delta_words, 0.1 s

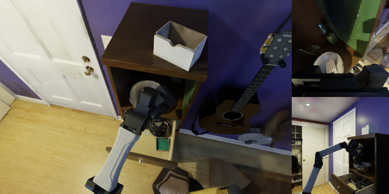R 47 644 379, 48 57 67, 60 34 -72, 46. Camera 981, 0 83 56, 100 0 0

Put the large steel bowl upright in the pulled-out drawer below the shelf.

R right 7 down 16 away 1 tipnear 2 cw 2 tipleft 2 open 1
